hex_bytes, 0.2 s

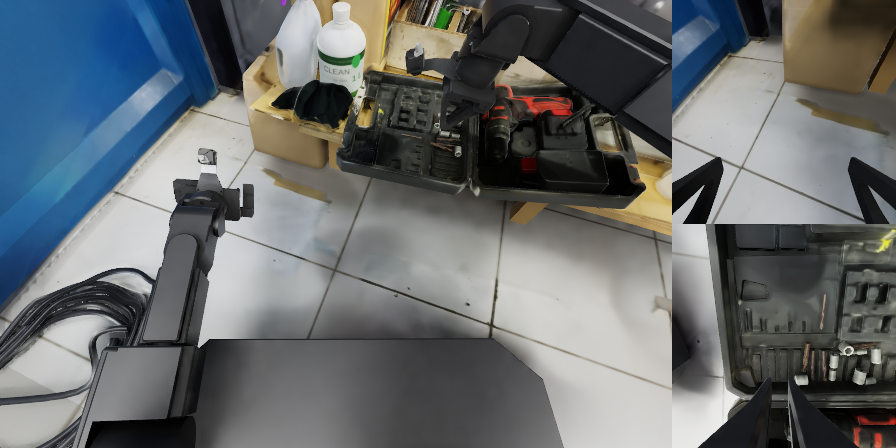R 194 366 418, -13 99 4, 21 -2 98, 12. L -243 516 387, -9 53 84, 99 15 1, 99. Base. Camera 478, 0 87 50, 100 0 0

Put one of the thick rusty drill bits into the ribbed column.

7F37EF96C87B84D7F5E1A800800800800800800031800800800
